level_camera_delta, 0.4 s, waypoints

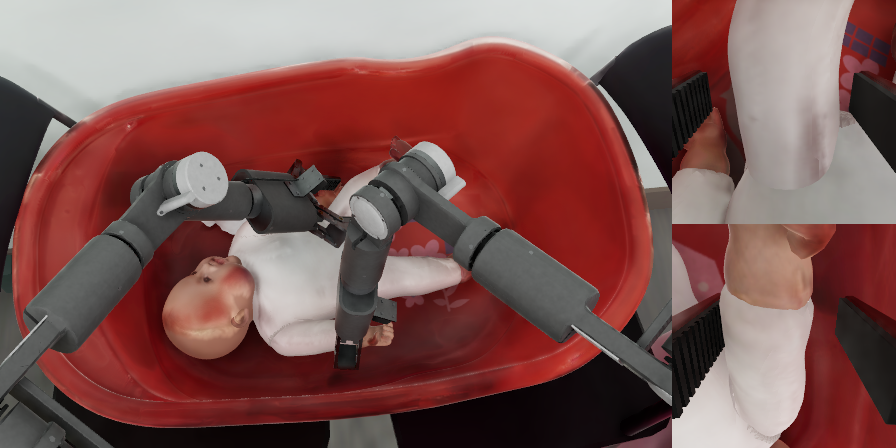R 11 1042 296, -8 99 -11, -5 -12 -99, 55. L 20 1014 492, 66 69 32, 52 -11 -85, 71. Camera 1104, 0 91 41, 100 0 0

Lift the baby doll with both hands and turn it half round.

R505478502500501501501 L485483493500499499501
